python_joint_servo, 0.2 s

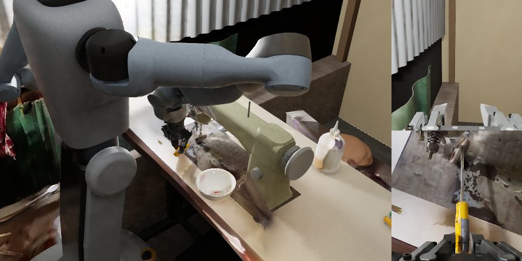R joints -147 -46 76 140 128 4 56, 241 -84 47, 22 20 -95, 34 -93 -12, 17. L joints 81 -62 -24 -117 -28 11 -21, 514 286 133, 98 7 -21, 7 -100 0, 42. Camera -339 -950 909, 48 64 -60, 80 -59 0
right.servo_j([-2.563, -0.806, 1.322, 2.440, 2.238, 0.064, 0.974])
right.gripper.move(0.017)
left.servo_j([1.416, -1.089, -0.426, -2.046, -0.481, 0.189, -0.372])
left.gripper.move(0.042)

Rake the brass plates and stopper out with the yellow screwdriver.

right.servo_j([-2.588, -0.825, 1.347, 2.433, 2.260, 0.112, 0.990])
right.gripper.move(0.000)
